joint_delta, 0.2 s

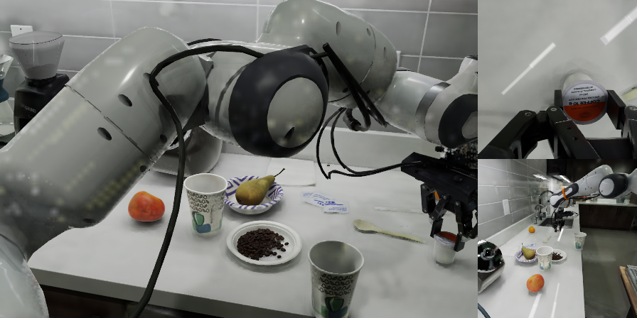R joints -33 53 -6 -64 5 117 -2, 618 -459 55, 1 0 -100, 60 80 0, 48. Camera -232 -351 596, 84 31 -44, 35 -94 0

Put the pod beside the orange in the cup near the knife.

R510399493433493455502459
